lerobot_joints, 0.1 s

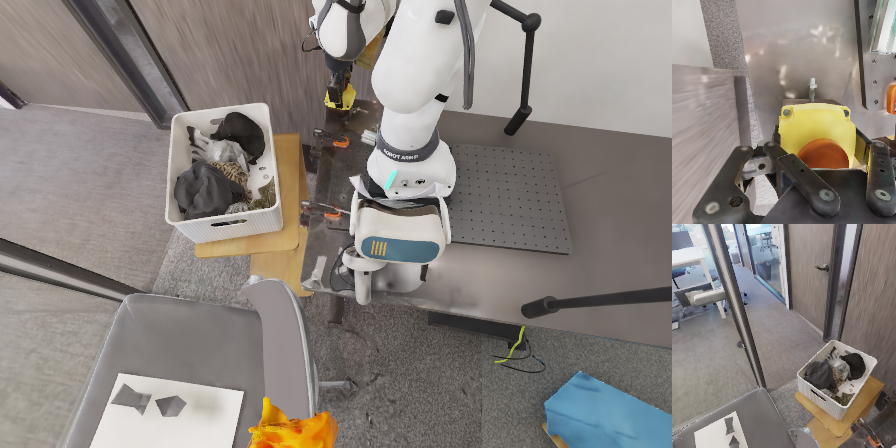R joints -24 -5 -32 -175 -31 165 -18, 169 -198 257, -12 2 -99, 14 99 0, 69. Camera 72 482 935, 7 -39 -92, -99 -17 0
{"j1.pos": -23.8, "j2.pos": -4.6, "j3.pos": -31.7, "j4.pos": -174.7, "j5.pos": -30.9, "j6.pos": 165.4, "j7.pos": -17.9, "grip.pos": 79}

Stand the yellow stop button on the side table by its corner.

{"j1.pos": -23.5, "j2.pos": -6.7, "j3.pos": -30.9, "j4.pos": -174.8, "j5.pos": -30.7, "j6.pos": 163.2, "j7.pos": -16.7, "grip.pos": 34}
